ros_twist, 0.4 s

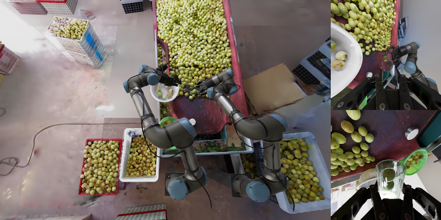R 724 95 234, -31 78 -54, -94 -17 29, 62. L 736 239 352, -4 -83 -55, -1 -55 83, 41. Camera 205 330 1432, 28 1 -96, 2 -100 0

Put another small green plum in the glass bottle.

right_twist: {linear: {x: 0.000, y: 0.000, z: 0.000}, angular: {x: 0.00, y: 0.00, z: 0.00}}
right_gripper: {position: 0.021}
left_twist: {linear: {x: 0.000, y: 0.004, z: 0.003}, angular: {x: 0.00, y: 0.00, z: 0.00}}
left_gripper: {position: 0.041}
